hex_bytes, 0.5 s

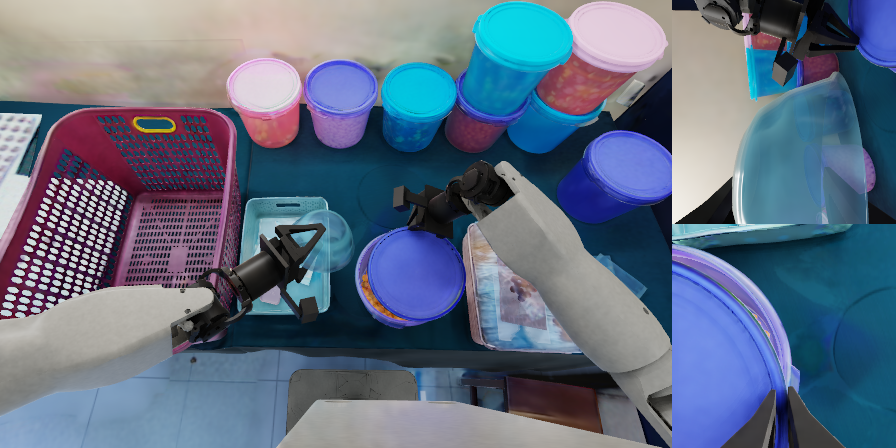R 169 676 303, -41 91 5, 11 0 99, 7. L -34 518 210, 75 22 62, -17 98 -14, 48. Base. Head 0 66. Camera 896, 0 91 41, 100 0 0

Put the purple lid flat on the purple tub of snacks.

87F7B48968308157E5FD780080080080080080087E800800800800800
